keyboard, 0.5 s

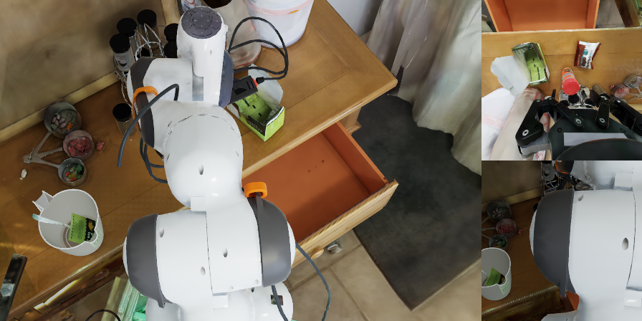R -93 1210 712, -9 98 16, -87 0 -50, 82. Camera 1384, 0 91 42, 100 0 0

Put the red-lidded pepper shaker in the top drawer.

> a1 f1
